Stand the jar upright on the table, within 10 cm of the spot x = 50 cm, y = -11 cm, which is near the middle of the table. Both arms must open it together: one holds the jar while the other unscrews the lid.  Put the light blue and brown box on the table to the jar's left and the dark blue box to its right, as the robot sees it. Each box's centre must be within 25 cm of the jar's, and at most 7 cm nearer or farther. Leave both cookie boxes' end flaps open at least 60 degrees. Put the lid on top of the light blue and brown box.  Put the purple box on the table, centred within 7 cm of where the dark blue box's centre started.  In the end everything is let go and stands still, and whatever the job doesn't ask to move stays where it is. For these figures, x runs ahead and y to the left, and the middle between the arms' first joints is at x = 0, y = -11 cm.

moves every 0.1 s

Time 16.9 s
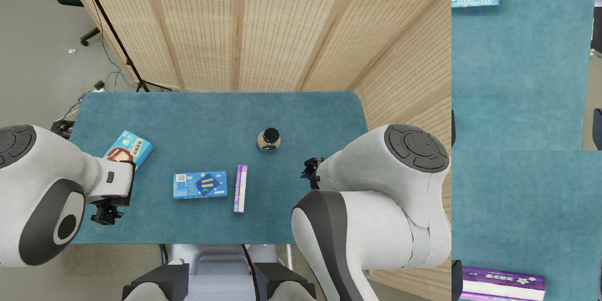C569 R552640273499600500501500400085e555555154 L428641271498600497502497400085e430554155

R494505502500494500495 L503513506500499494500
R488511504500488500495 L507527512501499489500
R486513505500486500500 L508532514501499487500
R483518505500483500495 L510542515500499484492
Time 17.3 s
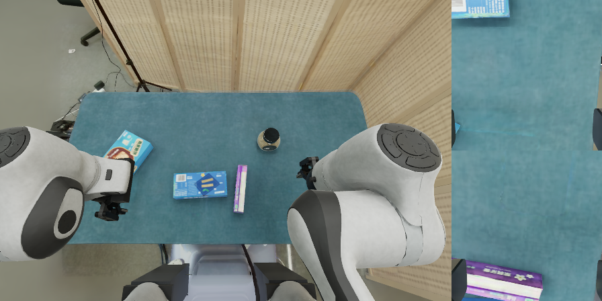C569 R550640274499600500508501400080e555554155 L429644274504600499503499400085e429553157

R482522505499481500495 L512546517500500483492
R484522504499482500500 L512542515500500484495
R483523504499482500495 L512543516500500484496
R482523505500481500495 L512545518500500483500
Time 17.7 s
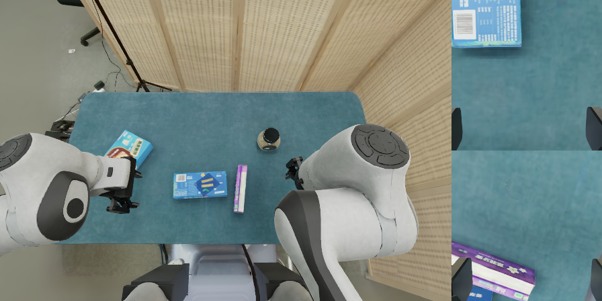C569 R546645275499600500525500403073e557553159 L432656278519598500504499400077e426550167

R485521504500483500500 L511540516500500485500
R484522504500482500495 L510543517500499484496
R483522504500480500495 L511545518500499483500
R485521504500482500500 L510540517500500485500
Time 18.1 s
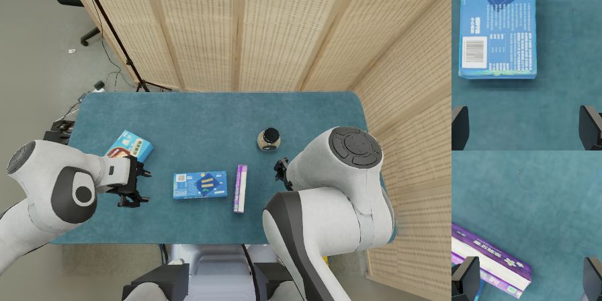C569 R540650277499600500543501410064e558551164 L436668283538593502506500400069e423547181

R484522504499481499496 L508543519500500486495
R484523504499481499500 L508544523501500485495
R487521504499483499500 L507539522501500487500
R485523505500480499500 L503530517500500492500
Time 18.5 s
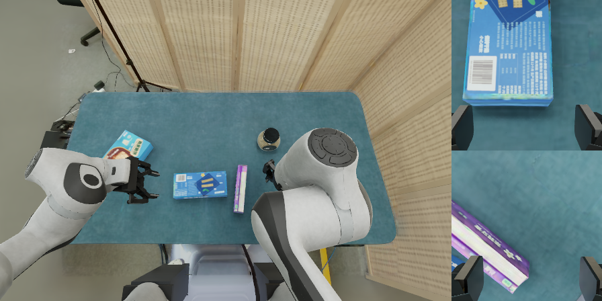C569 R535654279499600500558500419060e559549169 L438678287552586504507500400064e423547196

R483525506500478499500 L500520512499501497500
R480527507500475499500 L500510509
R479529506499474499500 L501504506
R479530507499473499500 L502502504
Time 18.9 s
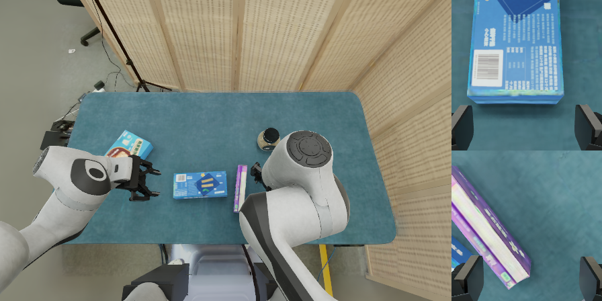C569 R530659280499600500573501432060e558548174 L438681289552585503507499400064e424547202

R479529508499473499500 L502502502
R479529509499473499500 L502502501
R479528510500473499500 L501502500
R485520509500481499500
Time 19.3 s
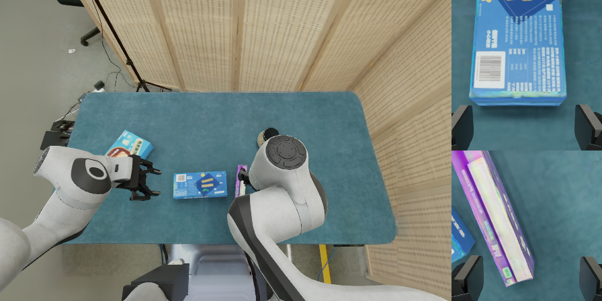C569 R522667282499600500589501455060e557547183 L438681290553585503506500400064e425548203

R487518509499482499500
R488516509499483499500
R488516509500483499500
R491513508500488499500
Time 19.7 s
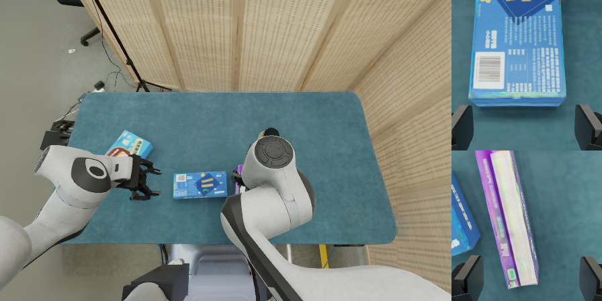C569 R519670283499600500595501468060e555546188 L438682290553585502506499400064e425548204

R492513506499489499500
R493512506499490499500
R493511506500490500500
R493511506500490500500
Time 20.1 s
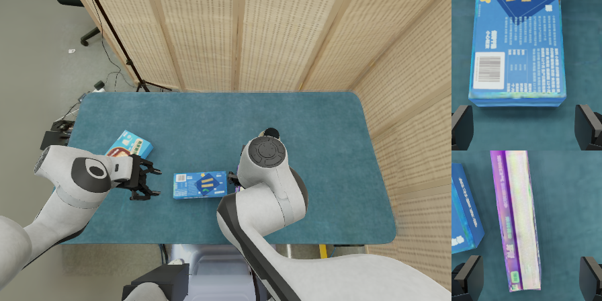C569 R516673284500600500598500478060e554546192 L438682290553585502506499400064e425548204

R493511506500490500500
R493511505499491499500
R494510505499493499500
R496508504499495499500
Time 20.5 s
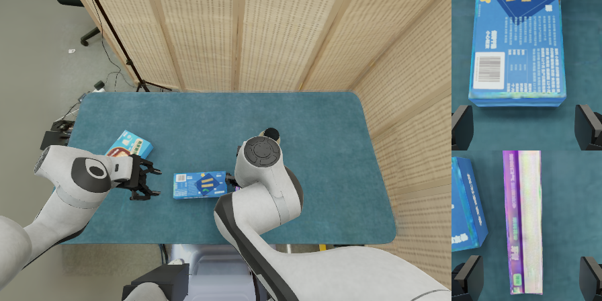C569 R514675285500600500599500485060e553547194 L438682290553585502506499400064e425548204

R498506504500496500500
R499505504
R500504503
R500504502
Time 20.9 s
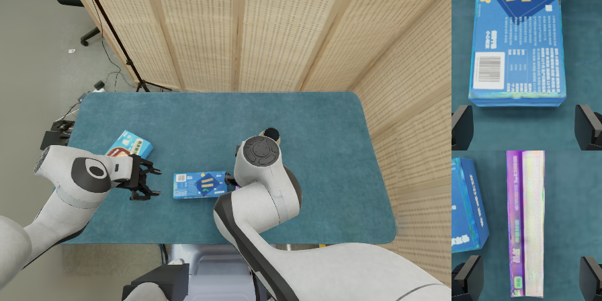C569 R514675286499600500599501487060e552547195 L438682290553585502506499400064e425548204

R500504502
R500503501
R500502501
hold
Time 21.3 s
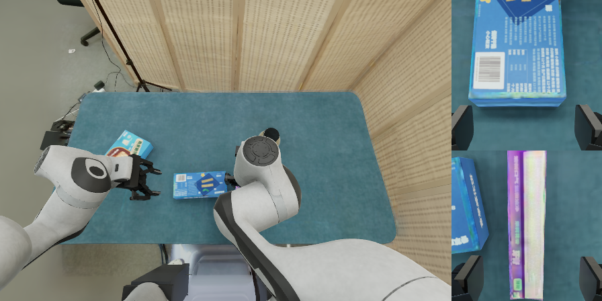C569 R514677286499600500599501488060e552547197 L438682290553585502506499400064e425548204

hold
hold
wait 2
R499512507
R498525514
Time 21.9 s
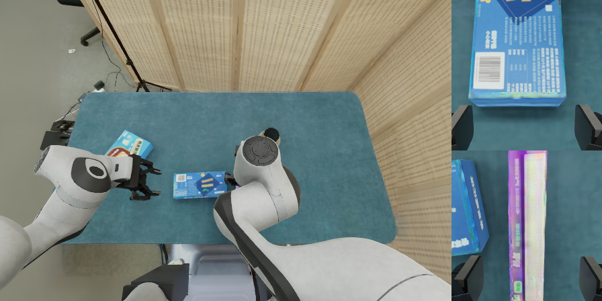C569 R514677287499600500599501488060e551547198 L438682290553585502506499400064e425548204

R498536520
R499546516
R499552512
R499554507
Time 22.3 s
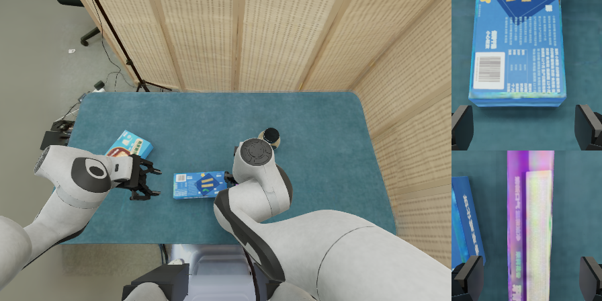C569 R514689290500600501599500488060e547549209 L438681290553585502506499400064e425548204

R499553504
R499550503
R499541503
R498532503
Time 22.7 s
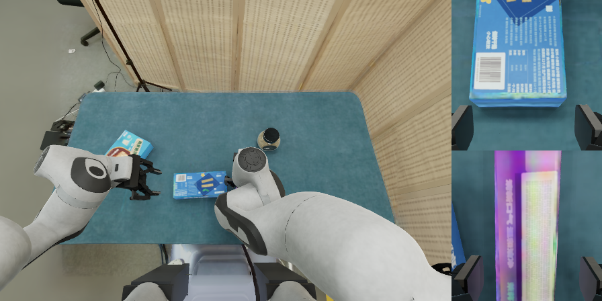C569 R514703290500600500599500489060e542554221 L438681290553585503506499400064e425548204

R498522503
R497515503
R497509503
R498506502
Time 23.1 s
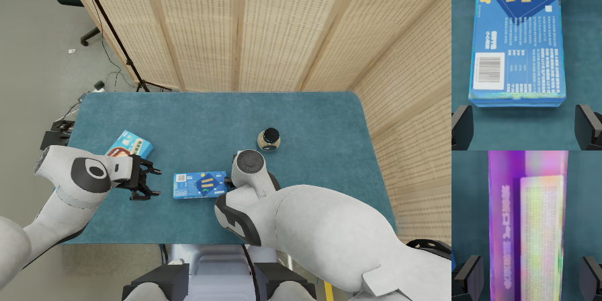C569 R514708291501600500599499489060e539556225 L438681290553585502506499400064e425548204

R498503501500501501460
R498502501500502501460
R498501500500502501460
R498501500499502501460
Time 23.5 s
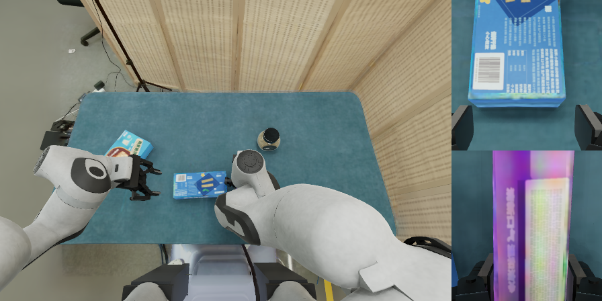C569 R514708291501600500599499489039e539556226 L438681290553585502506499400064e425548203

R498501500499502501461
R498501499499502501464
R499501499499501501464
R499501499499501500464
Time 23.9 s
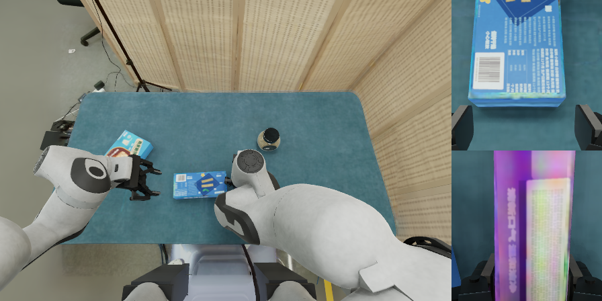C569 R514708291500600500599500488036e539556226 L438681290553585502506499400064e425548203

hold
hold
hold
hold
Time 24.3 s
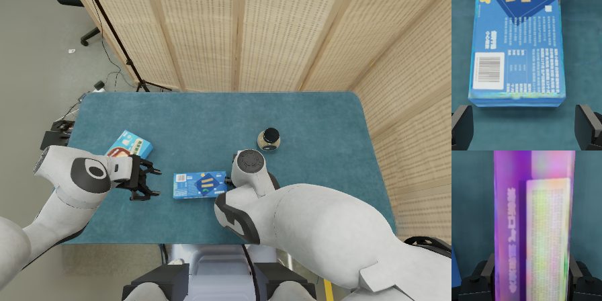C569 R514708291500600500599500487036e539556226 L438681290553585503506499400064e425548203

R500484499
R500466499
R500449499
R501434500
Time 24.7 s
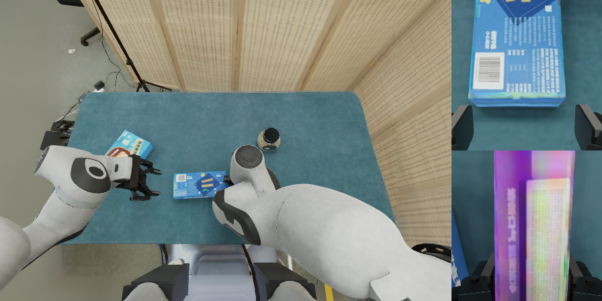C569 R513704292501600497599499488036e541555223 L438681290553585503506499400064e425548203

R502443499
R504458497
R506475495
R507487493
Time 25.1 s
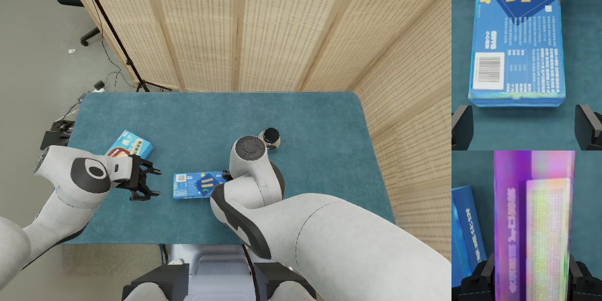C569 R512693293500600498599500488036e544551215 L438681290553585503506499400064e425548203

R507492493
R506492494
R505492496
R503493498
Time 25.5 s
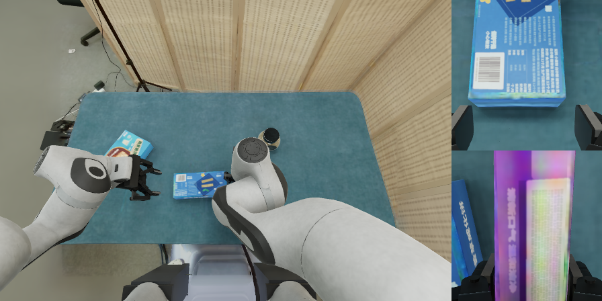C569 R513692291500600499599500487036e545550213 L438681290553585503506499400064e425548203

R502495499
R501498500
hold
R500502502
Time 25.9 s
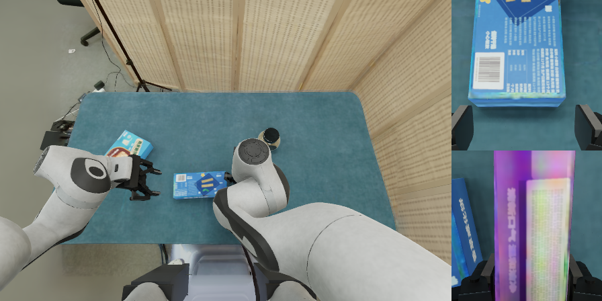C569 R514690291500600500599500487036e546550211 L438681290553585503506499400064e425548203

R500503502
R500503502
R500503502
R499503502
R499503501
R499502501
R499502502
R498501502
R498500502
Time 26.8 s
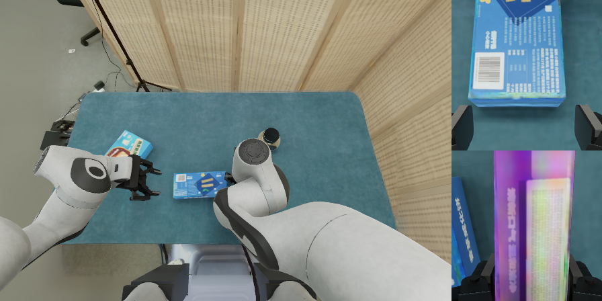C569 R514691291501600499599499487036e546550212 L438681290553585503506499400064e425548203

R498500503
R498499503
R498500503
R498500502
hold
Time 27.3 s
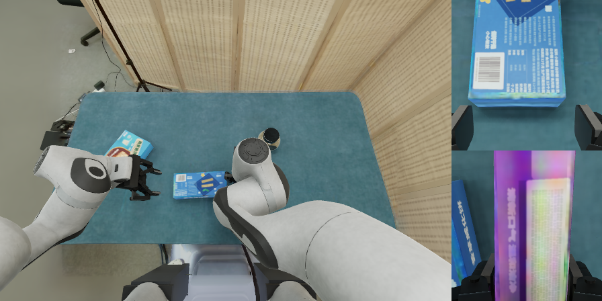C569 R514691291500600499599499487036e546550212 L438681290553585502506499400064e425548204

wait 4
R508496498 L500515501
R517493497 L499530501
R526490496 L498545502
R524490495 L497541504
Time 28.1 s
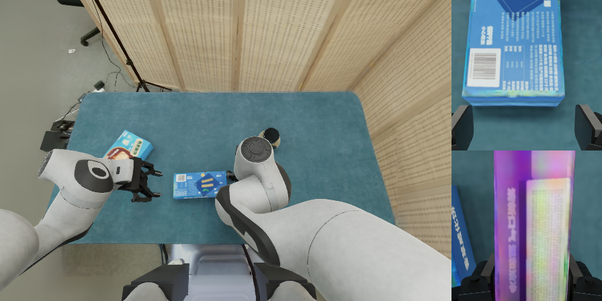C569 R516691292501600500599499486036e546550212 L438686289554584502507499400064e426549208

R528489491 L497548505
R532488488 L497550509
R534488486 L497551512
R542489484 L498551512
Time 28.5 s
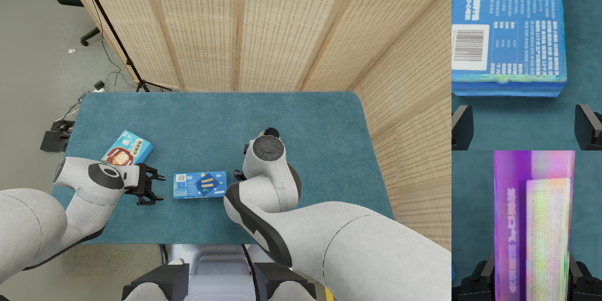C569 R523689292501600500599499486036e549549210 L439697288554584502507498400064e429552218

R547490482 L500550512
R551492481 L505540512
R553492480 L510530512
R552492480 L514520512
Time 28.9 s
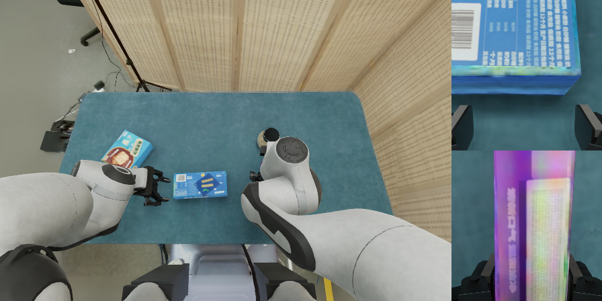C569 R537689290501600499599499486036e552548206 L441706288554584501506497400064e432556228

R551492480 L517512512503501501500
R547493481 L526508510503498501500
R543493481 L536507508503496502500
R535494483 L538507506502495502500
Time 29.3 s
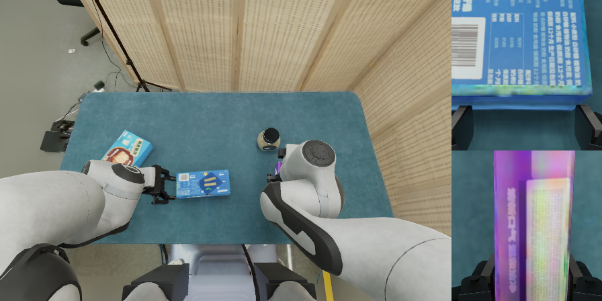C569 R550688288501600499599499486036e556547203 L448707290554584503508498400064e434556229

R533494483 L544507504501495502500
R533494483 L547506503501494501500
R530494484 L542505502501494501500
R521494485 L544505503500494501500
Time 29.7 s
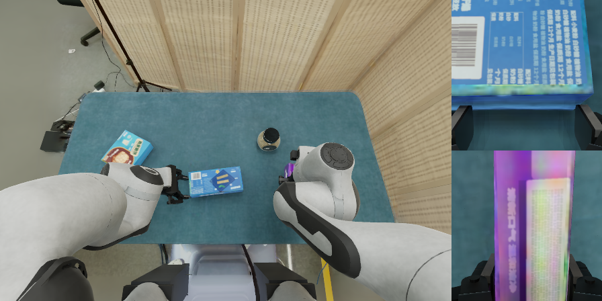C569 R560688286501600499599499486036e558547201 L461708291554584506513499401064e438556228

R512495487 L545505504500493501500
R504495488 L542505505500494501500
R502495489 L545505508500494501500
R501496489 L547505511500494501500
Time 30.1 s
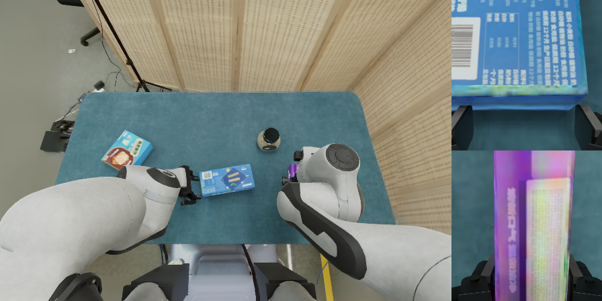C569 R561688286501600499599499486036e558547199 L473707291553584508518499402064e442557227

R501496489 L543506512501494501500
R502496490 L545508513501494502500
R502496493 L547510514500494502500
R501497496 L543511513500494502500
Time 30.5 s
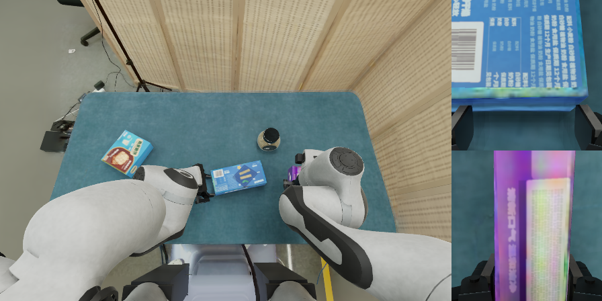C569 R562687283500600499599500487036e559547197 L485706292553584511522499402064e447557227

L546511515500494501500
L548512516500494501500
R499501502 L544512516500495501500
R500502502 L546512517500495501500
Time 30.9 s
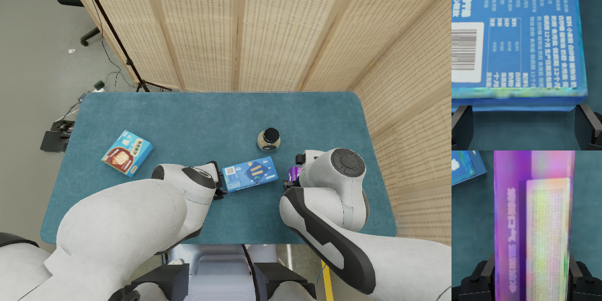C569 R561686283500600500599500488036e559547195 L497706295552584513526499403064e451559228

R500502502 L548512517500494501500
R501502502 L544513516500494502500
R501502502 L539513515500495502500
R501502502 L533513514500497502500
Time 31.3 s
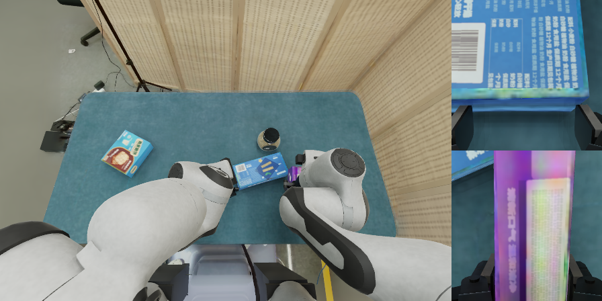C569 R561686283500600500599500488036e559547195 L508706298552584515529499404064e456562230

R501502502 L529513513
R500502502 L526513513
R500501502 L520513511
R500500503 L514513508
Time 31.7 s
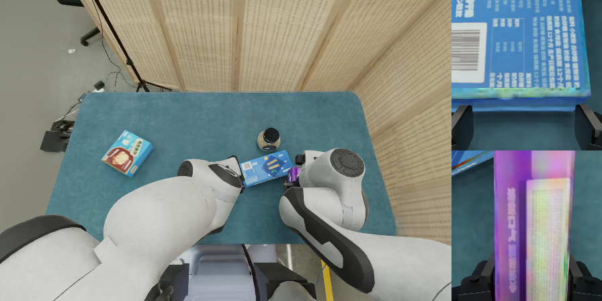C569 R561687283500600499599500488036e559547196 L514706300552584516530499405064e458564231

R500500503 L504509504
R500499503 L496506501
R500500502 L491494499500499502510
L488483498500499502510
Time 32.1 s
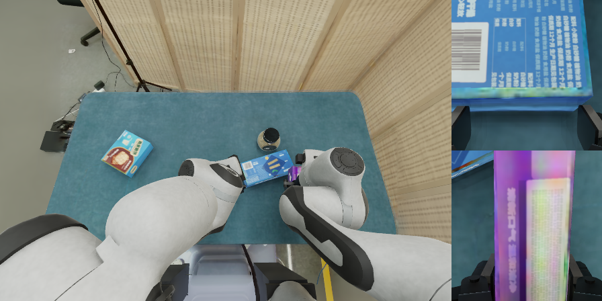C569 R562686283500600499599500488036e559547196 L514705301552584516530499405070e458563231

L481472498500500501518
L475465497500500501511
R488500500500505501490 L464471499500501500510
R477500499501510501490 L456480500499502500500
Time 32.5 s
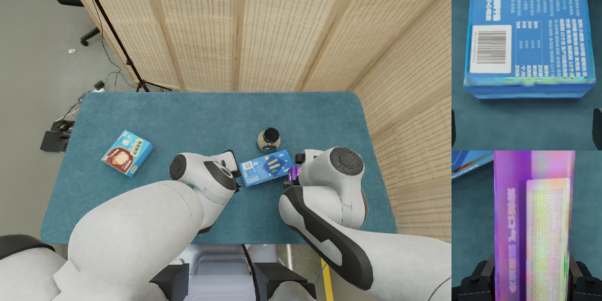C569 R561687283501600499599499485036e559547196 L508697303550585517530501405085e453559226

R468500499501513501490 L452488501499503499500
R461500498501515501490 L450494502498504499500
R459501497500516501490 L451496503498505499500
R459501497500516501490 L452497504499506498500
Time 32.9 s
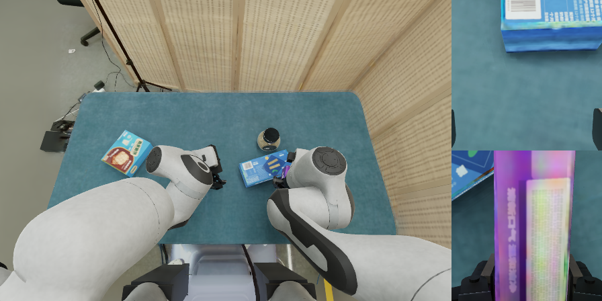C569 R552686284501600500596499472036e557547197 L493694305551585514527500404085e447556224

R470501497500512502490 L466498502499505498500
R471501497500512502490 L467498502500505498500
R470501497500513502490 L465498503500505499500
R465501498500515501490 L459497505500506499500
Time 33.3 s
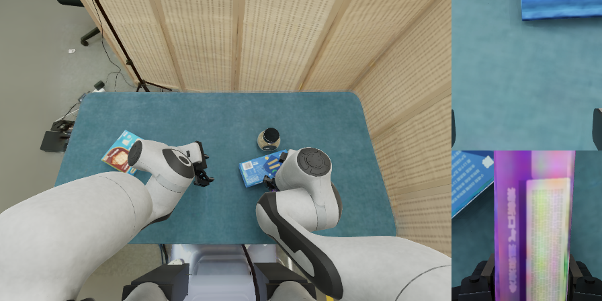C569 R544686283501600499592499460036e555547197 L482693307552585512525499403085e442555224

R471501498500512501490 L468497503500505499500
R469501499500512501490 L466497504501505498500
R468501499500513502490 L465497505501506498500
R464501499500515502490 L459497506501507498500
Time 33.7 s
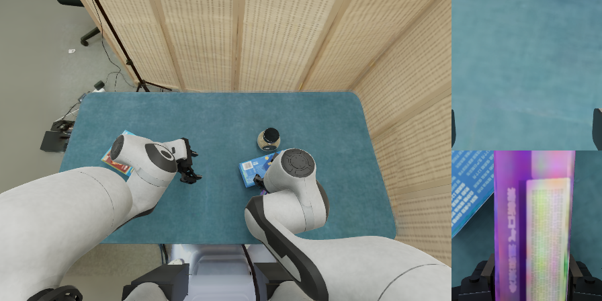C569 R537687283501600499587498451036e554547197 L472692309552585511522499402085e439554224

R471501500500512502490 L468497505500505498500
R470501500500512502490 L467496508501505498500
R469501500500513501490 L466496510501506498500
R465502499500515501490 L461496512501506498500
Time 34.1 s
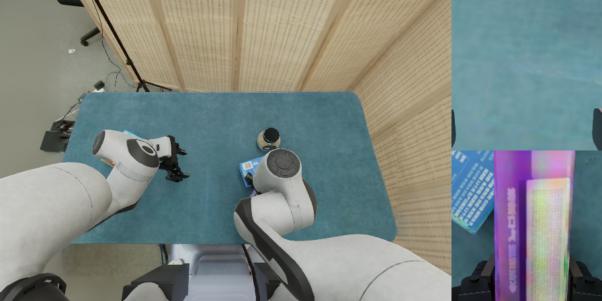C569 R528687283501600500579499439036e552547199 L459691311553584509518499402085e435554224

R471502499500512501490 L469498511501505498500
R469502499500512502490 L466499512501505499500
R468503500500513502490 L465500512501506499500
R465503500500515502490 L459500514500507499500
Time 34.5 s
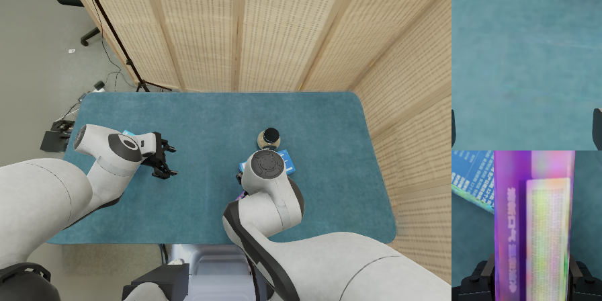C569 R520687282501600500571499430036e550547201 L449688313554584507515499401085e432554225

R471503500500512502490 L468503513500505499500
R470504500500512502490 L465504514500505499500
R468505501500514501490 L464505515500506499500
R464505501500515501490 L458505516500507499500
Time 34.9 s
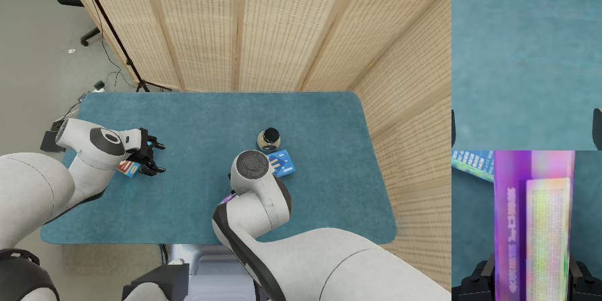C569 R512688282501600499562499422036e547548203 L438687315554584506512499401085e429555226

R471504501500511501490 L467506514500506499500
R470505501501511501490 L464506515500506498500
R470506502501513501490 L463506515500507498500
R466506502501515501490 L457505517500507499500
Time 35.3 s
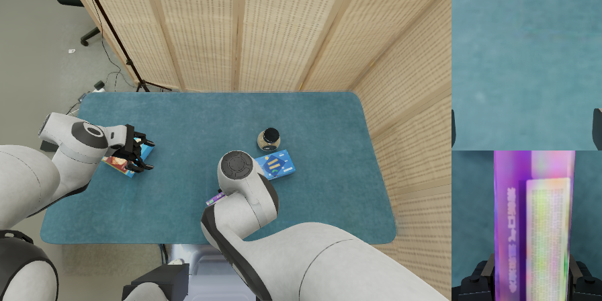C569 R503689282501600499552499414036e545549207 L427686318555583504509499400085e426557230

R473505502501511501490 L466506515500506499500
R472506503501511501490 L464506515500506499500
R471506504501512501490 L463506516500507499500
R467506504501514500490 L457505517500507499500
